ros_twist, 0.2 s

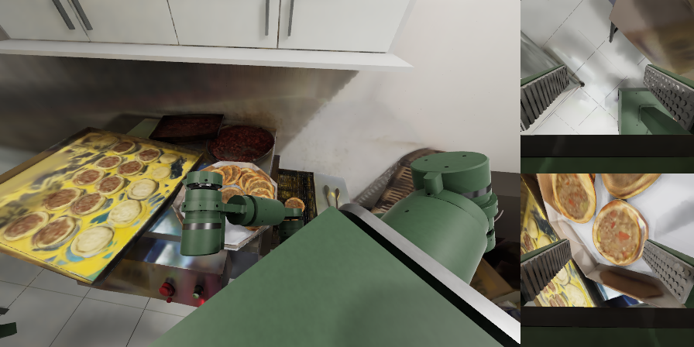R 499 -73 299, 57 1 -82, -82 -2 -57, 83. L 446 430 268, 30 -2 -95, -1 -100 2, 85. Base. Head -36 45. Camera 99 -35 792, 57 -42 -71, -59 -81 0

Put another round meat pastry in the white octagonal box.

right_twist: {linear: {x: 0.038, y: -0.015, z: 0.083}, angular: {x: 0.02, y: -0.10, z: 0.01}}
right_gripper: {position: 0.085}
left_twist: {linear: {x: 0.000, y: 0.000, z: 0.000}, angular: {x: 0.00, y: 0.00, z: 0.00}}
left_gripper: {position: 0.085}
cmd_vel: {linear: {x: 0.000, y: 0.000}, angular: {z: 0.00}}
head: {pan: 0.00, tilt: 0.00}
